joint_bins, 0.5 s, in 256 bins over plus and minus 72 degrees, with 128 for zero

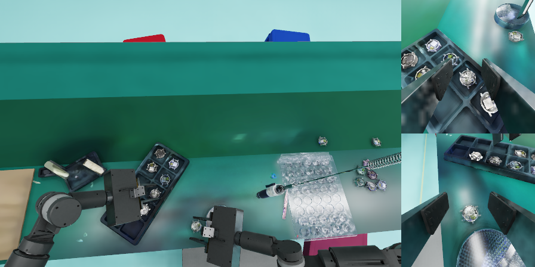R joints 160 -112 -20 64 56 -27 -150, 329 210 67, 17 70 -69, 97 -23 0, 56. L joints -117 -46 124 -85 -88 69 68, 455 355 72, 12 -66 -74, -98 -17 -1, 40. Camera 373 240 821, 36 -8 -93, -7 -100 6

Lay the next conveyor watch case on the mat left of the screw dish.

126 128 132 127 129 125 123 162 128 128 128 128 128 128 128 118
